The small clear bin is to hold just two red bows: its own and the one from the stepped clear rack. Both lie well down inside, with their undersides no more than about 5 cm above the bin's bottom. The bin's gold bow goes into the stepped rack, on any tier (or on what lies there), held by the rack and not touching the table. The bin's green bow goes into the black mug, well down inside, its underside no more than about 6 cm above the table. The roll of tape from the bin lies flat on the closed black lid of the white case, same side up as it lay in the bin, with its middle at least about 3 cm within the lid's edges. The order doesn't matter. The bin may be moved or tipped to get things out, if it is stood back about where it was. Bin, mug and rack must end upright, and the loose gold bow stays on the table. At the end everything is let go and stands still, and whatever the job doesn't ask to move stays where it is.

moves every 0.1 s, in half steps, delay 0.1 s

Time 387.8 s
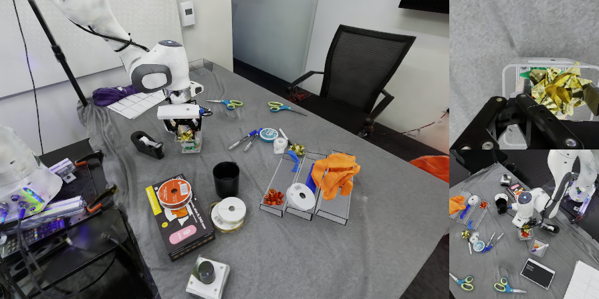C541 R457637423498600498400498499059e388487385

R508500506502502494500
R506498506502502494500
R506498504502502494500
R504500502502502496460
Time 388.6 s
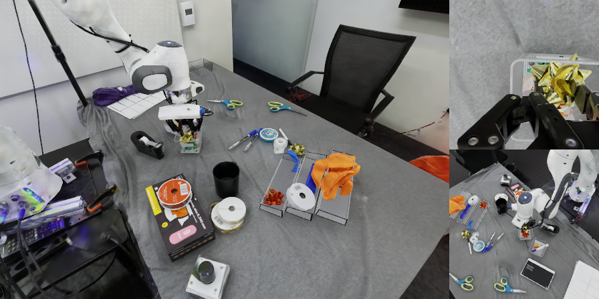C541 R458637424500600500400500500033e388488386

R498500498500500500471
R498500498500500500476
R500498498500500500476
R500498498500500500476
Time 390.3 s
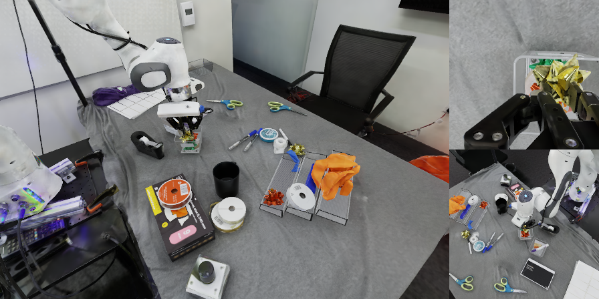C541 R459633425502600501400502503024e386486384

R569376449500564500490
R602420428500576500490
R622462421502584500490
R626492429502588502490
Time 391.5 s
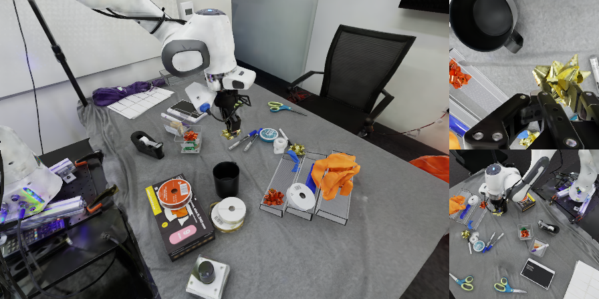C541 R505613396511599499470504595024e395491380

R645514447504590502490
R657516443504588502490
R665520440504584500490
R651534449504568500490
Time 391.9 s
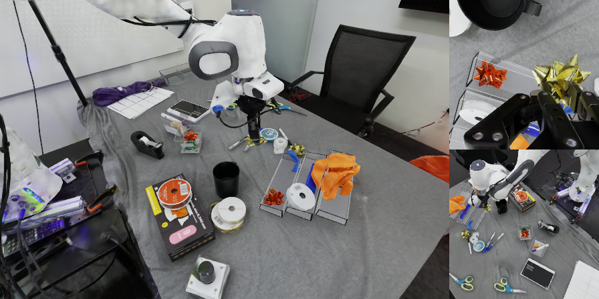C541 R523613385512599497517501599024e405501381

R633550461502554502490
R590548488500532504490
R558538507500516504490
R532524523500506504490
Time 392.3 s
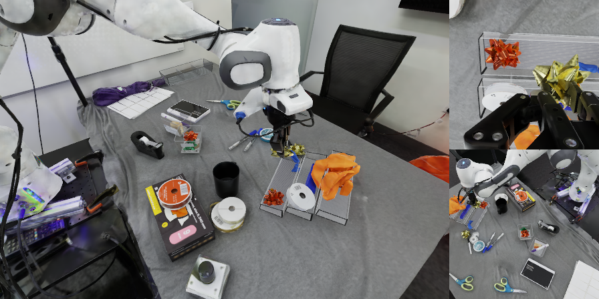C541 R540617375512599495543500590023e416516379

R515510526
R507504524
R504502522
R504504518
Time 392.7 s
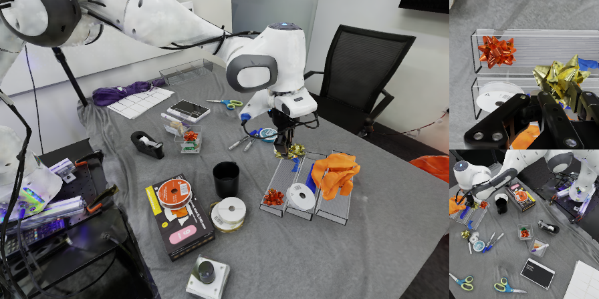C541 R542618377511599495545500589023e418520379

R506502512
R504500508
R504498504
R500498500
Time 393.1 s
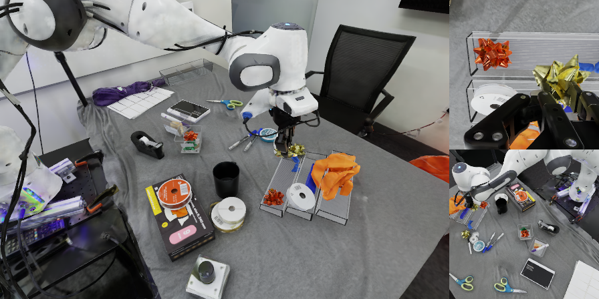C541 R543619379510599495545500590023e419523380

hold
R498498496
hold
hold
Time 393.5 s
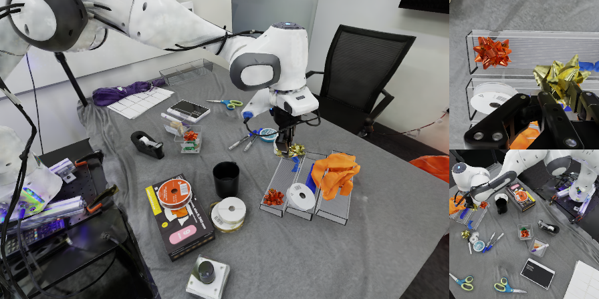C541 R543619378510599494545501590023e419523380

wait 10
R506528498
R514556494
R520586492
R528606493
R538616495500500494490
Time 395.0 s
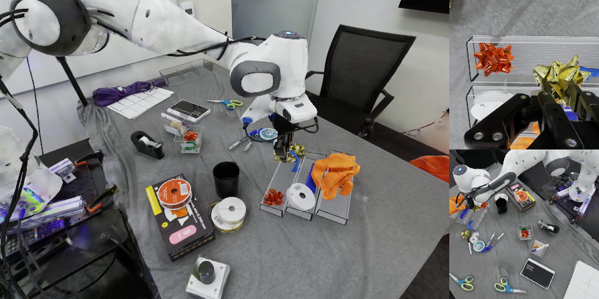C541 R542625377507600495545501589023e420526379

R544618497500498492490
R544600499500498490490
R542582499500498490490
R538560501500500490490
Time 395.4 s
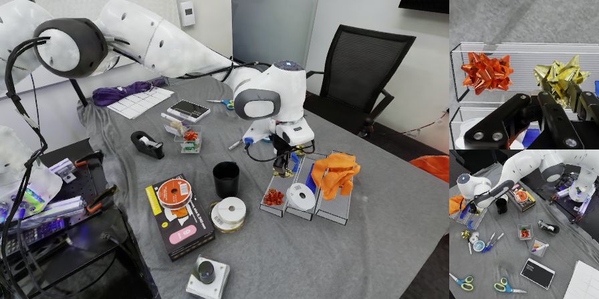C541 R543641376507600495545502589023e424536378

R532546503500500492490
R530530505500498492490
R528518505500498492490
R526512505500498492540
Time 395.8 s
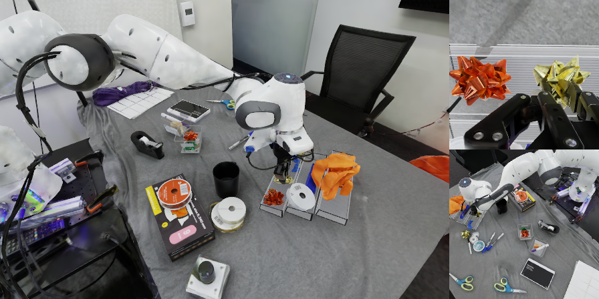C541 R544647376507600495545502589023e425542377

R524508505500498492540
R524508505500498492540
R522510504500498492540
R518510502500500494539
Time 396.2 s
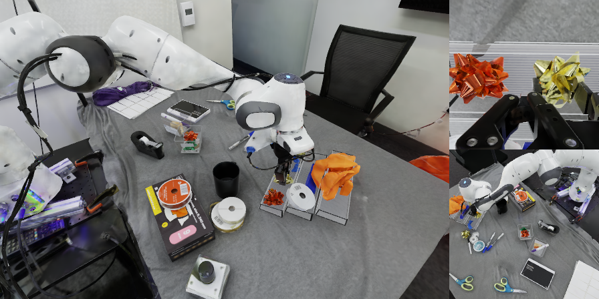C541 R545647376509599495545501589045e425543377

R512510500500500496530
R508506500500500498522
R504500500500500500513
hold
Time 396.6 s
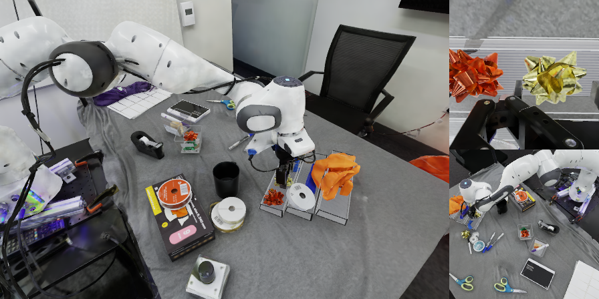C541 R547648376511599495545500589078e425545377

R500496500
R496498500
R494500500
R494500500
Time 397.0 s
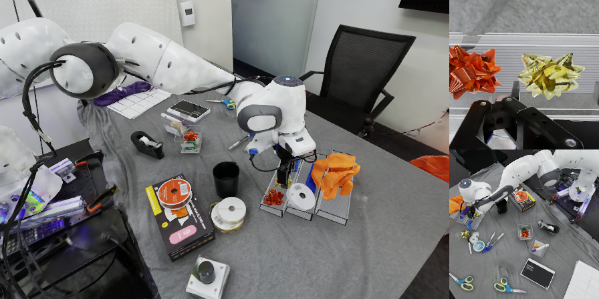C541 R548648376511599495545499589081e425546376

R494500500
R494500500
R494500500
R496498500
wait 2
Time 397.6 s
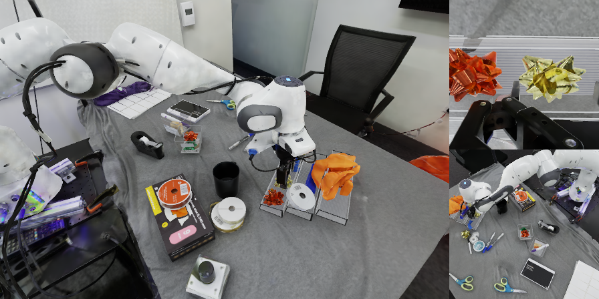C541 R547648376510599495545500589081e425546376

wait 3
R498480500
R496460500
R492414502498500500477
R484370502498500500477
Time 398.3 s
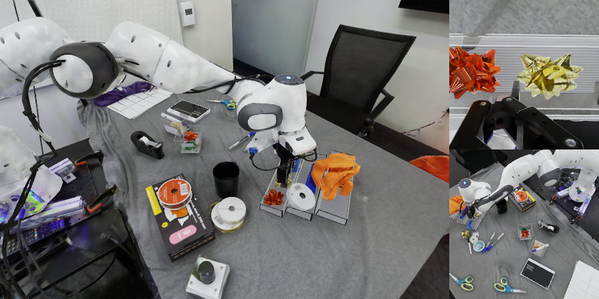C541 R548646377511599495545499589079e425544376

R470338507498482502480
R452322509496464506490
R405358534494440508500
R363400559494426510500
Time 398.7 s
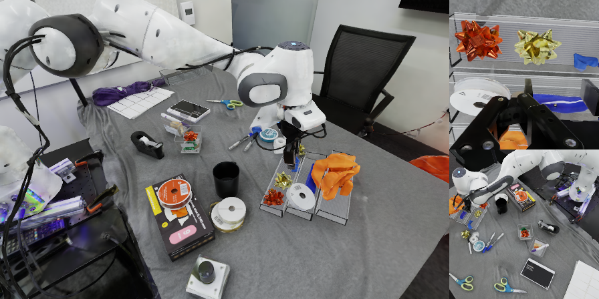C541 R549624378513599496537498593057e422531377

R328452578492414512500
R316484586492408508500
R316498580492406506500
R320500572494404504500
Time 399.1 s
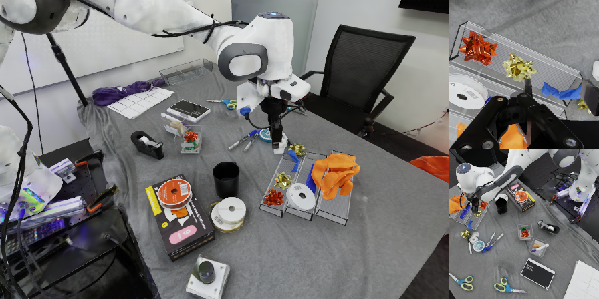C541 R533615390509600499499501600058e413511379

R327496562494404502500
R335492558496404502500
R339490556496404500500
R345488559496404500500
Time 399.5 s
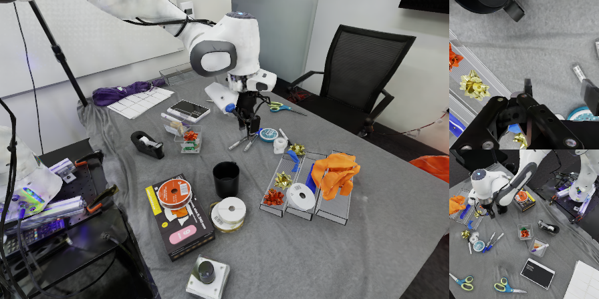C541 R512617403504600500455502589058e403498380

R345488559496404498500
R347490561496404498500
R343490563496404498500
R339490564496404498500
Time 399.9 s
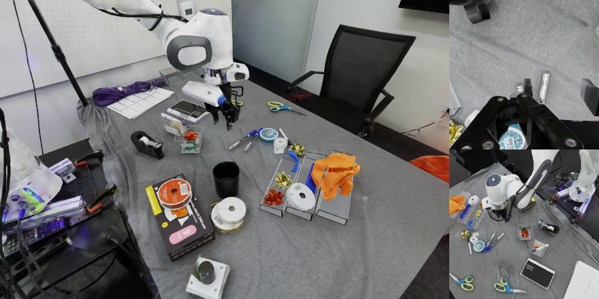C541 R491616415501600501420500560058e394490379

R337498566498408496500
R334506568498412496500
R365532549498428496500
R399556530498442494500
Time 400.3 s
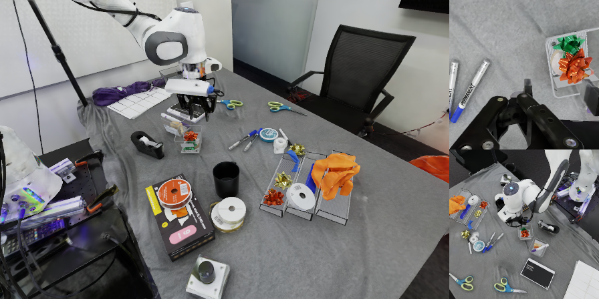C541 R469617428497600500402497521058e386484380

R442548507500462492500
R472532493500476492500
R490514490500486494500
R498506492502490494500
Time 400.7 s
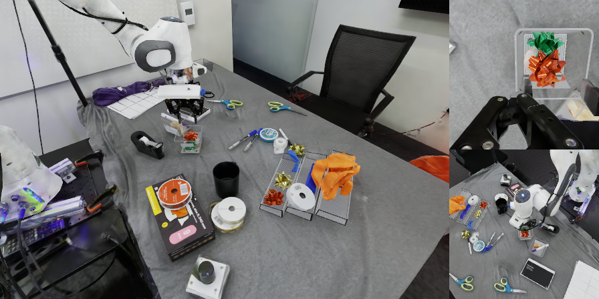C541 R459623431497600499400497504058e384484381

R500504494502492494500
R500504494502492494500
R498504494500494494500
R496502492500496496500
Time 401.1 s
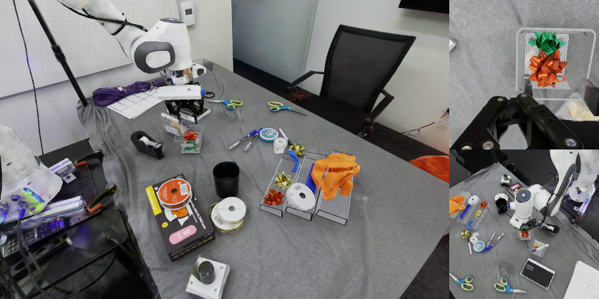C541 R460624431498600499400499501058e384484381

R496498496
R496494498
R498492500
R498492500
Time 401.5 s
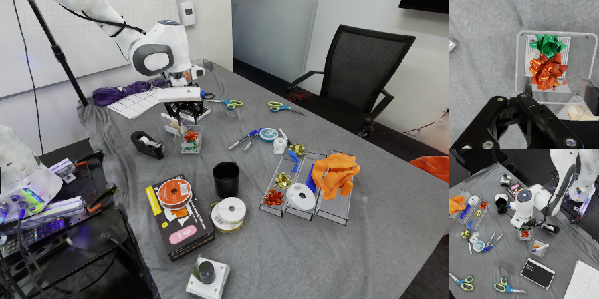C541 R459625430500600500400500500058e384484381

R498494500
R498496500
hold
hold
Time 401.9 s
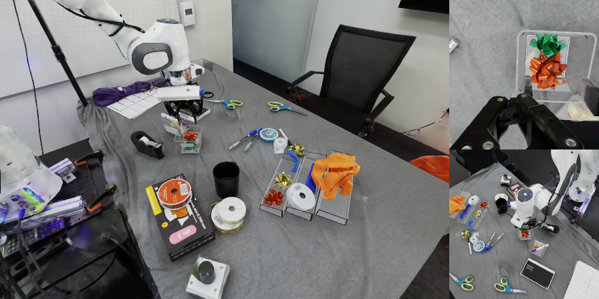C541 R459624430500600500400500500058e383483381

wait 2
R502528510500504500500
R504552518500506500500
R504580520500508500500
R508602518500508500500
R510598514500506500500
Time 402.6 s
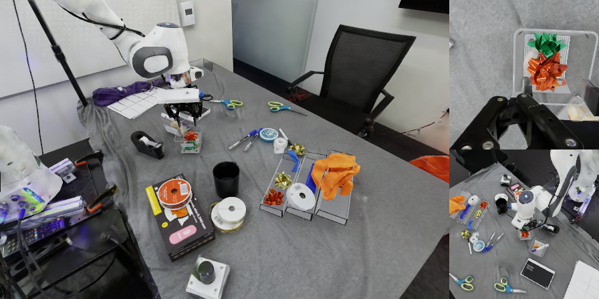C541 R458628431500600499400500500058e385485382

R514586512
R514568512
R514556512
R514540512
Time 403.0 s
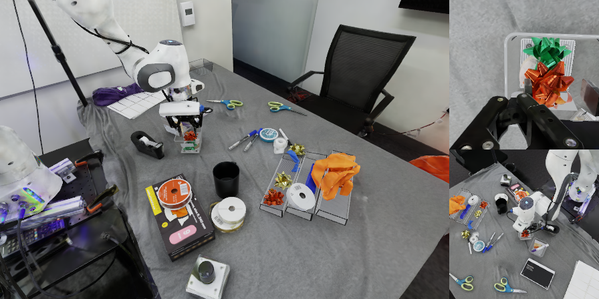C541 R457639431500600499400500501058e391489385

R516528512
R516520512
R516516512
R514516512
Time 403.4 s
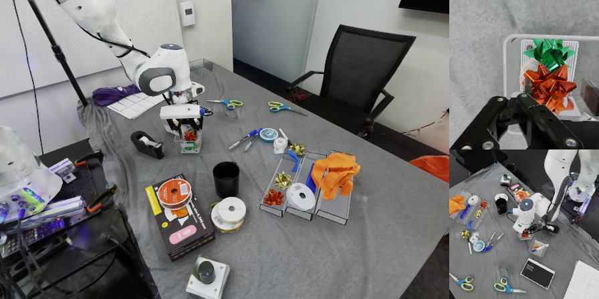C541 R458641431500600499400500501058e393491386

R514516512
R512516510500504500460
R508514508500502500460
R504508506500502500460
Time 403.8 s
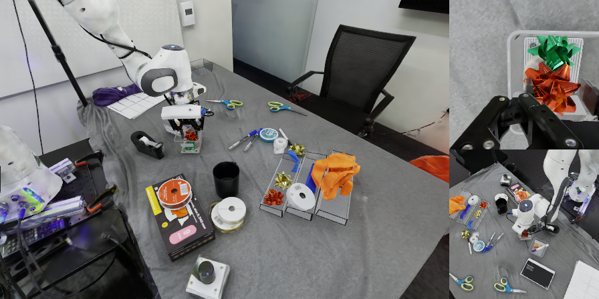C541 R459642432500600499400500502051e394492386

R500504502500500500460
R496502500500500500464
R494500498500500500473
R496500498500500500480
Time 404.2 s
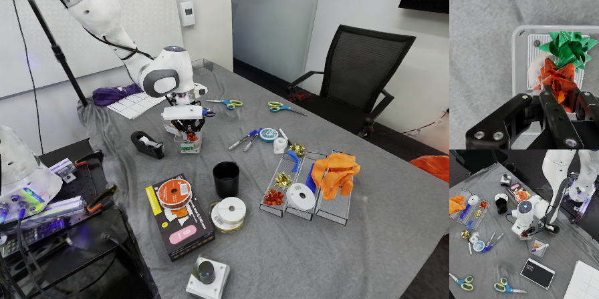C541 R460643433501600499400501503020e395493387

R496498496500500500480
R496498496500500500480
R496498496
R496498496
R496498498
R496498498
R496498498
R496498498
R498498498
R498496498
R498496498
R498496498
R498496498
R498498498
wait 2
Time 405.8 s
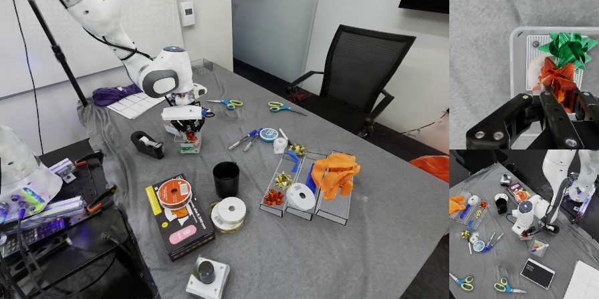C541 R459643432501600499400501503020e395493387

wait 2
R500480500
R500462500
R500418500
R500378500
R519364524500504502490
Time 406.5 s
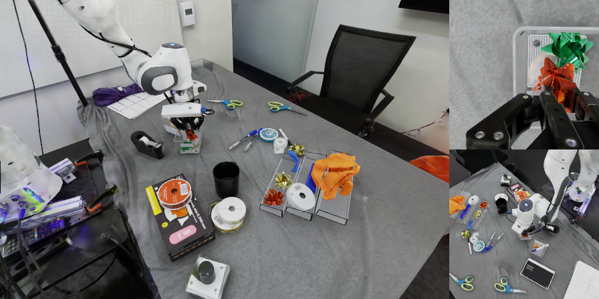C541 R460639432502600499400502503020e392490386

R539366549502508504490
R568410584502514504490
R594454612504518506490
R599526620504518508490
